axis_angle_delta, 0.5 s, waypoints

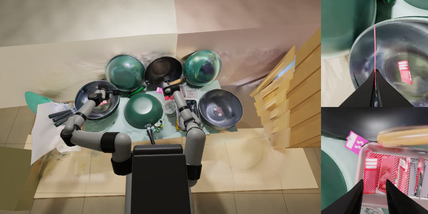R 604 -90 98, 48 10 -87, 27 -96 3, 33. L 545 355 198, 56 -5 -82, -83 0 -56, 1. Camera -157 -1 1313, 46 -2 -89, -2 -100 1

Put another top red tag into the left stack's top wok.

right position: 0.3 -0.1 -4.5; rotation: 0.78 0.00 -0.63 0.7; gripper: 3.2
left position: 0.5 5.3 -2.8; rotation: 0.10 0.37 0.92 13.7; gripper: 0.0
